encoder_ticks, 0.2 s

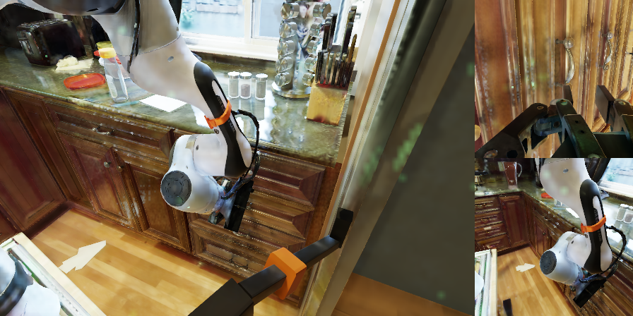R joints -11 35 -4 -131 146 149 104, 515 -114 -199, 64 9 -77, -76 -11 -64, 31. Camera 57 -448 413, 67 44 -60, 55 -84 0
1928,2447,2004,559,3710,3746,3237,31

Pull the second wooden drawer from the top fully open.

1939,2538,2007,652,3713,3749,3242,31
